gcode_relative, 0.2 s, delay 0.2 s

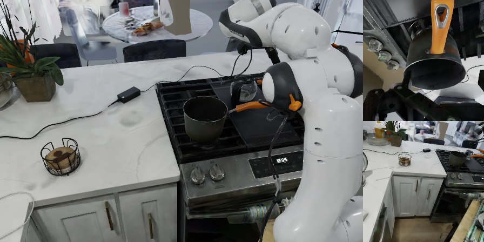R 330 -561 263, -48 -26 -84, 49 -87 -1, 85. Camera 75 481 767, 44 -65 -62, -82 -57 1

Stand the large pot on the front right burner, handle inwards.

M2
